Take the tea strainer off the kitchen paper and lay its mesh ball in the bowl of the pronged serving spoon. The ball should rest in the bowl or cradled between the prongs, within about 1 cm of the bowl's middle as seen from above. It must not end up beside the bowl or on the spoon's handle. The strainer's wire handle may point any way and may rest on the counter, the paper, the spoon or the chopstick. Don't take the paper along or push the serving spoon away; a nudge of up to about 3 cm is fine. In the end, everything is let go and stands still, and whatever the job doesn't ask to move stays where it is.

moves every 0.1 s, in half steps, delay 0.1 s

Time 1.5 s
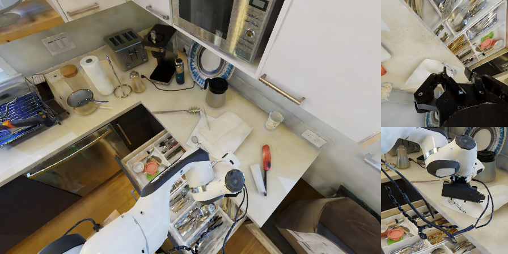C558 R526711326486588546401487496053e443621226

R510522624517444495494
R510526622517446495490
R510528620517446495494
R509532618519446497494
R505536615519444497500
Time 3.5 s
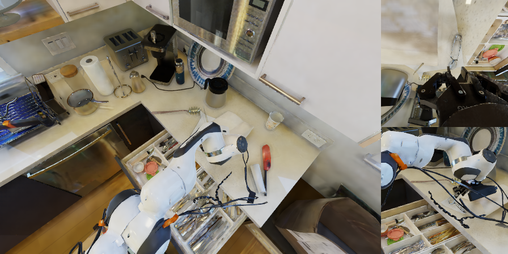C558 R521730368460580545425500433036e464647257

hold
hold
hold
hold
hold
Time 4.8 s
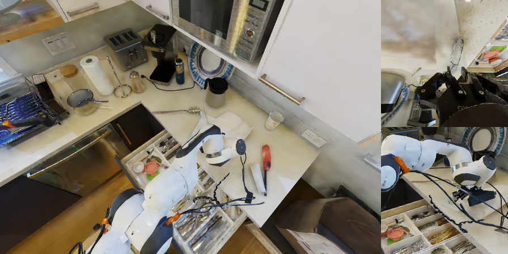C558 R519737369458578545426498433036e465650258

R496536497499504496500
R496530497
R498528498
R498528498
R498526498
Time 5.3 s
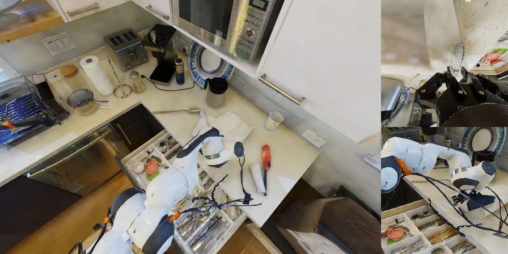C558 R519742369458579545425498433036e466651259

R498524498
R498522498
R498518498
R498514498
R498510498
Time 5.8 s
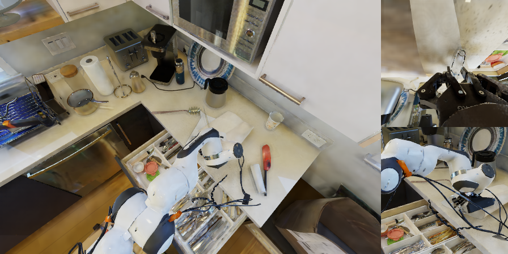C558 R519745369458579545425498433036e466652260

R500508498
R499506496
R497502495
R497498495
R497498493
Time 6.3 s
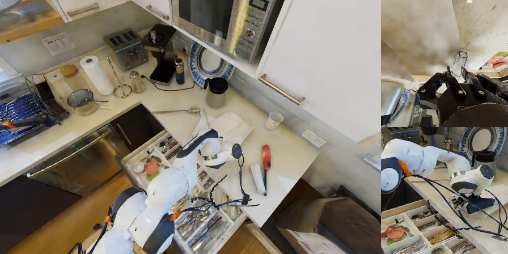C558 R519747369460579546425500434036e466652260

R497498493
R499498494
R499498496
hold
hold
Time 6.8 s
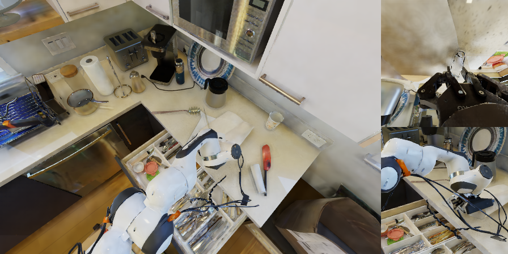C558 R518747369460579546424499435036e465651259

hold
hold
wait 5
R502500502500500500463
R502500502500500500463
R502500502500500500466
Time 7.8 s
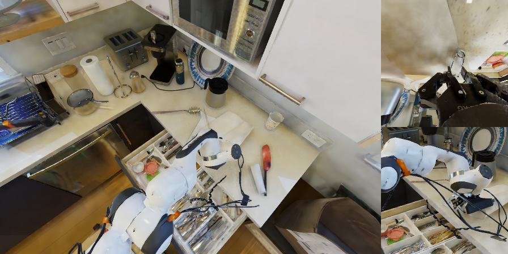C558 R518746368460579546424500435029e465651259

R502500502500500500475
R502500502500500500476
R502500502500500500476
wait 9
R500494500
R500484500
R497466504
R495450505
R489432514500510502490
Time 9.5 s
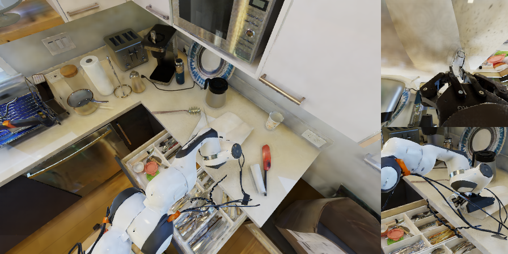C558 R519744370461579547424501434024e465651259

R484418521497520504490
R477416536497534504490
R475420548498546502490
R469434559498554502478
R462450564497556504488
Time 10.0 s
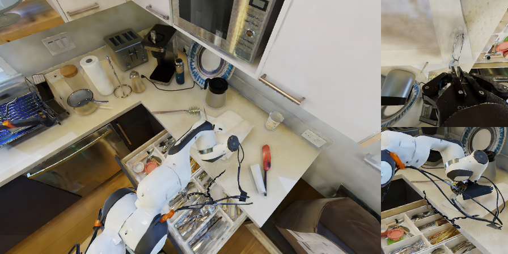C558 R518730378469579553415502447008e460647258

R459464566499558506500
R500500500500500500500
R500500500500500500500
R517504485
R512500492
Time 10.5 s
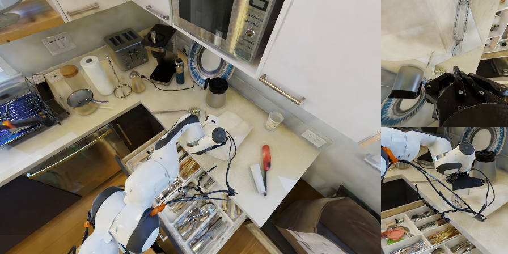C558 R514725387479579558408503462000e454644260

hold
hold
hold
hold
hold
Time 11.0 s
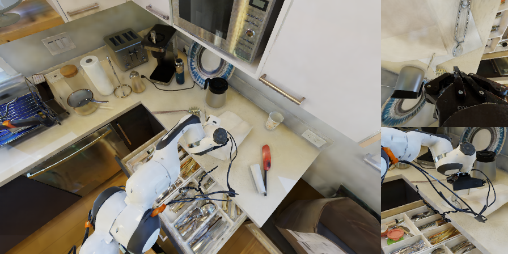C558 R515725387479579558408503462000e455644260

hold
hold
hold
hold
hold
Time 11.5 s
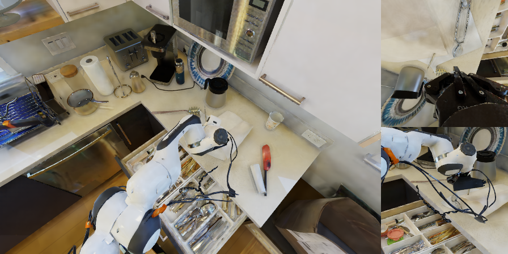C558 R515725387478579558408503462000e455644260

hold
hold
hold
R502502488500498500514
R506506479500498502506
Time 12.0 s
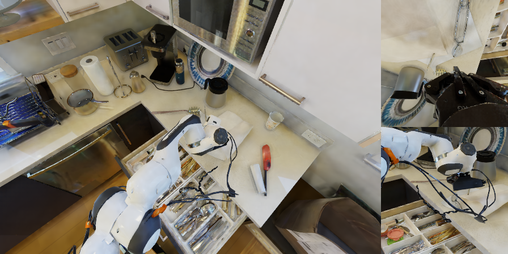C558 R515725387478579558407502462001e456644259

R512512457498496502517
R516516438498492502508
R515518428498490502522
R511518421500488502513
R503512429500490500517
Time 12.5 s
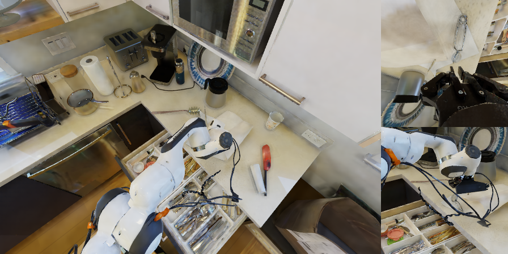C558 R519727380475579556408499461023e457644258

R497508438502490500510
R489502459502492500506
R485500473502494498500
R485498483
R484498487
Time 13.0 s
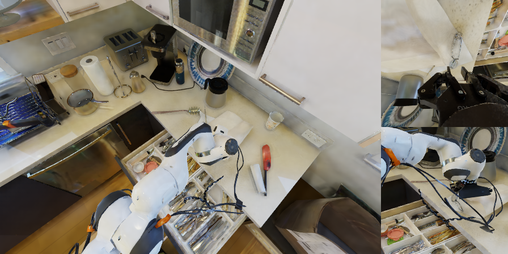C558 R521729373473580554409498458037e459642255

R486498487
R488500488
R492500488
R495498493
hold
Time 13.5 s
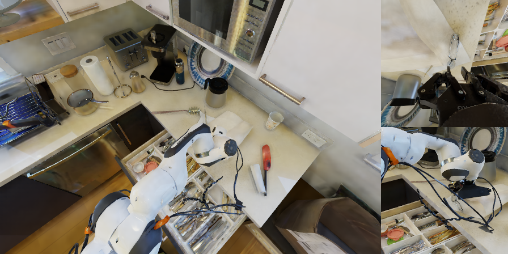C558 R519729371472580553410498456037e458641254

R501498504
R501500506
R501502506
R501502506
R503502505
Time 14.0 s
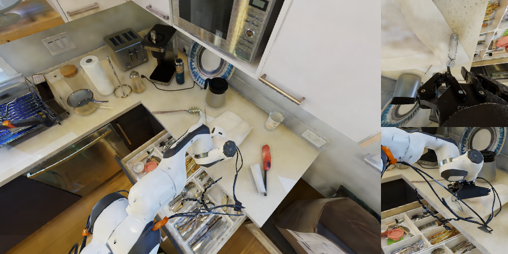C558 R519728371473579554410499456037e457640253

R504500503
R504502503
R504502503
R504502503
R501524506
R498548510
R499548508
R499556508
R499554508
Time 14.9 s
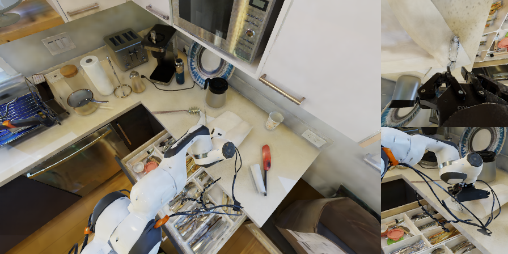C558 R518733371473579554410499457037e458641254

R499550508
R499542506
R499536504
R499530504
R499526504
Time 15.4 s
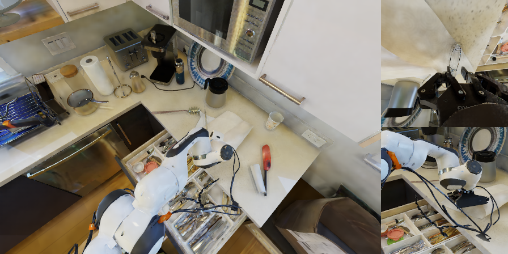C558 R518741372473580554410499457037e459644257

R499524504
R500522502
R502520502
R502520502
R502514502
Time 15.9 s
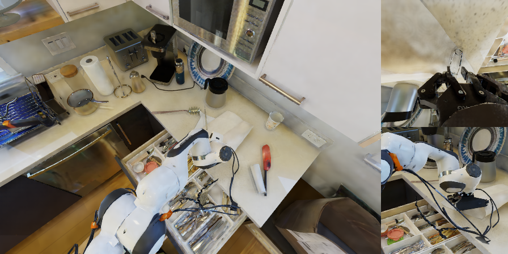C558 R518745372473580554410499457037e459645258

R502510502
R502506502
R502504502
R502504502
hold
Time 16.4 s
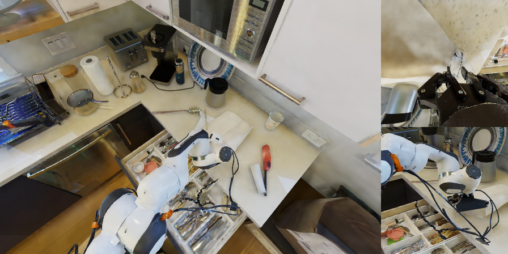C558 R518746372473580554410499457037e460646258

hold
hold
hold
hold
hold
R502498502500500500463
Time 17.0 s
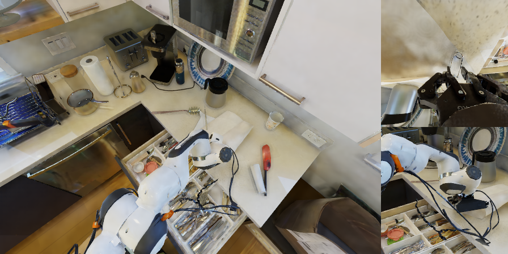C558 R518746372473579554410499456037e460646258

R502498502500500500463
R502498502500500500466
R502500500500500500475
R500500500500500500476
R500502500500500500476
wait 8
R500492500
R500484500
R500472500
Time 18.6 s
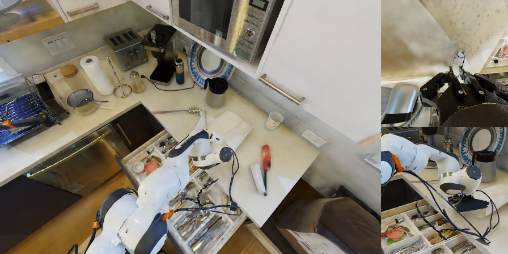C558 R518746373473579555410499456024e460646258

R500462498
R497468495
R496474491
R492482486
R492486486
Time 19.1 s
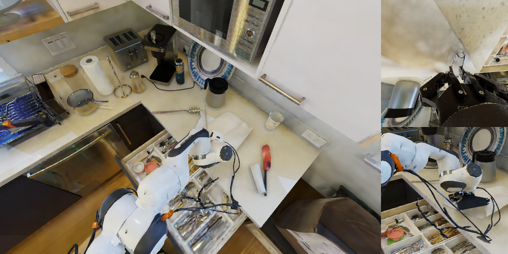C558 R519743374474579556410501456024e460646258

R490486486
R490486486
R490488486495500503490
R493492484
R494496487
R496502489
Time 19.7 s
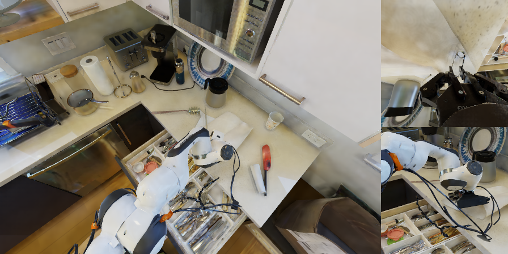C558 R519741373473579555410500456024e460645257

R495504493
R497504495
hold
hold
hold
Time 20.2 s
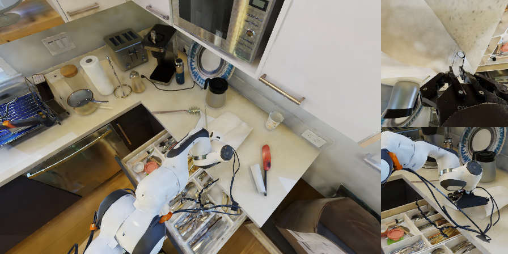C558 R518741372473579554410499456024e459644257

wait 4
R499490504
R499480504
R498460512
R495444517500504500490
R489430539502518502490
R483424558502532502490
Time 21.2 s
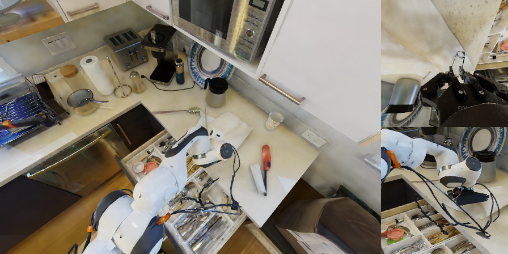C558 R517736373474579555409499458024e458642256

R479432580502542500490
R474444595500548498490
R471464604500552498490
R474476609500552498490
R479486614502552498490
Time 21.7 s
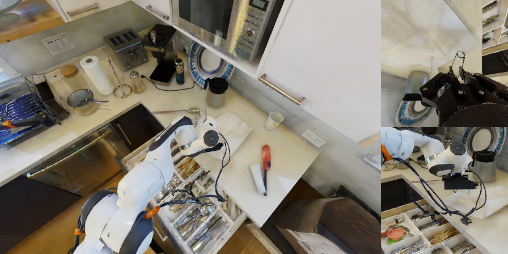C558 R511723387489579560401498483024e450640258

R486494619502552498490
R493504617502550498490
R495510613503546496490
R497512603503540496490
R501512596503534494490
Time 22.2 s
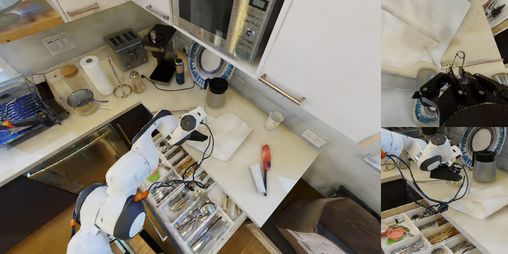C558 R504721403507580560401498514024e442645266

R503510582505528495490
R507508572505522495490
R510508555503514494490
R510508543503508494490
R511508530503504496490
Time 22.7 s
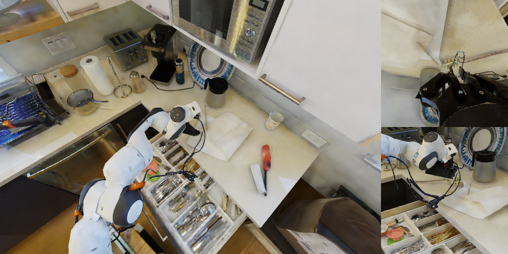C558 R502721413516579559404498529024e438653273

R509506526
R508506522
R506506521
R505508519
R503506515
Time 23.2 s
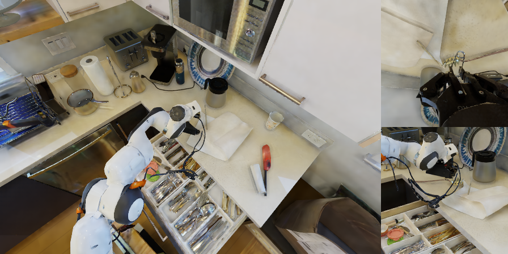C558 R503722415518579559405499530024e438655274

R502502511
R501496504
R502494500
R501494496
R501498496
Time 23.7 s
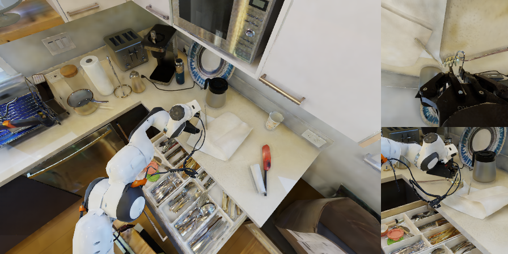C558 R504722417519578560405500530024e438657276

R497500495
R495500495
R494500497
R494500497
R494500497
R494500497
R496514509
R498528522
R502552531
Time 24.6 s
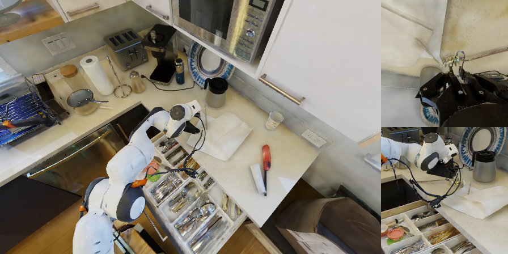C558 R504723417518578559405499530024e438658276

R508568536500502500490
R512566535
R513560531
R511550527
R510540522505502497490
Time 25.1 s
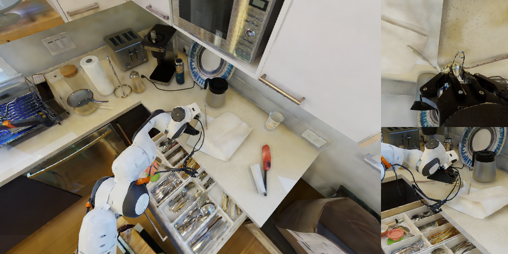C558 R503734419517580557405499530024e440665279

R511528520507502497490
R511522518507502497490
R511518518507502497490
R509518516507502497490
R509518516507502497490
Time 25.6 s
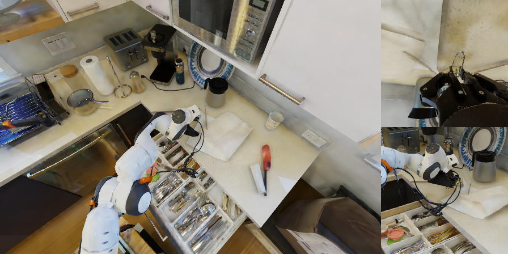C558 R503739420517580557405499531024e440668281

R509516516507502497490
R509514516507502497490
R510514514507502497490
R508510514507500497490
R508508514507500497490
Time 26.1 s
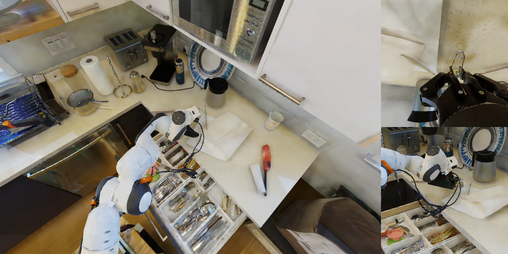C558 R503742420518580557405499531024e441670281

R508504514507500497490
R508502514505500497490
R508502514505500497490
R508502514505500497490
R508504512505500497490
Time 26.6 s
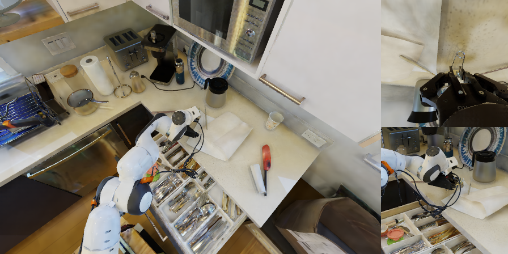C558 R503742421518580558405499531024e441670281

R507504507
R503502505
hold
R498496502
R498496500
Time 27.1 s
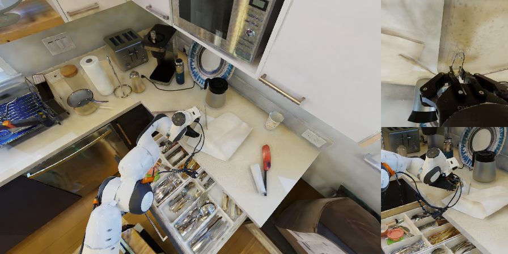C558 R505743422519578559405500531024e441672282

hold
hold
hold
R498500498500500500515
R498500498500500500515
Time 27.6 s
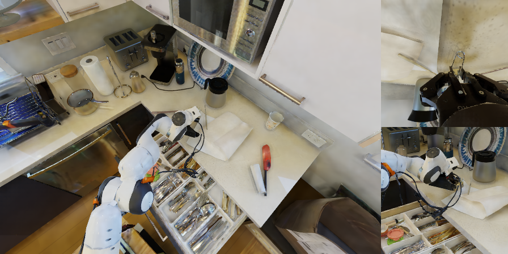C558 R505742422519578559405499531024e441672282

R498500498500500500515
R498500498500500500508
hold
hold
hold
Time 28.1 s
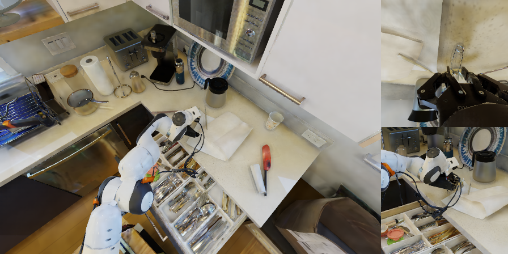C558 R505742423519578560405499531039e441672282

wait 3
R499502496
R499488496
R499474496
R497448493498500500506
R496426487498500500506
R492408476496500499529
R489402461494500501524
R485410450492500501539
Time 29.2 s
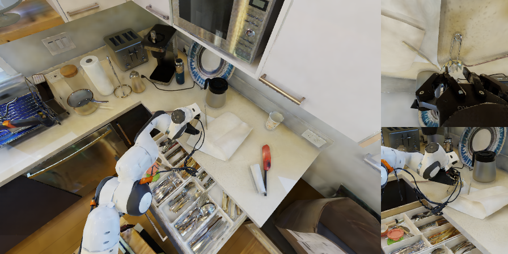C558 R504732423519576562405499531052e440667280

R484422442489500502529
R485444440489500502522
R486460443490500500513
R490482453490500500505
R494494464490500500500
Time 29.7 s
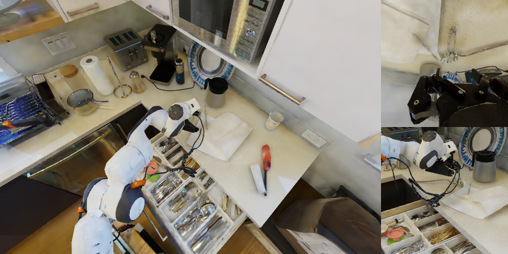C558 R502718418519576562405498531087e438656275

R499502473492500499500
R502504480492500499500
R503502482492500499500
R503500486494500499500
R500498488
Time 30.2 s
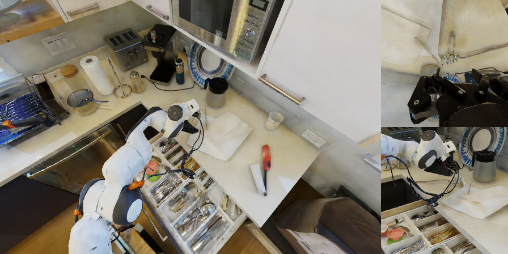C558 R502718415518577561405498531087e437653273

R499496492
R499498494
hold
hold
hold
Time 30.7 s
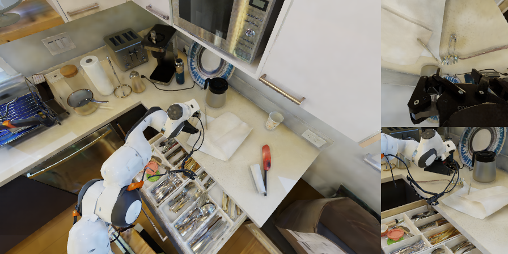C558 R502717414518578559405499530087e437652272

hold
hold
hold
hold
hold
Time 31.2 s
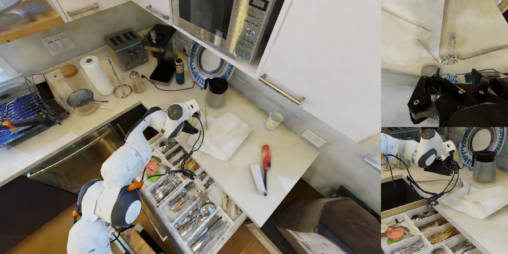C558 R501717413518578559405499531087e437652272

hold
hold
hold
hold
hold
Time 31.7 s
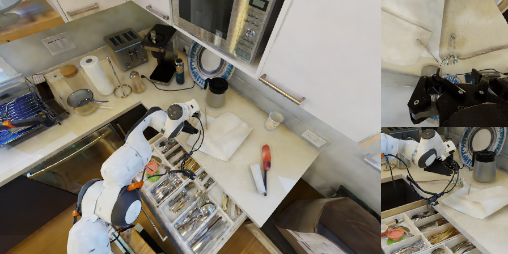C558 R501717413518578559405499531087e437652272

hold
hold
hold
hold
hold
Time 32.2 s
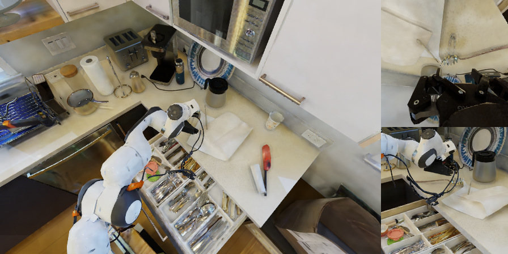C558 R501717413518578559405499531087e437652272

done
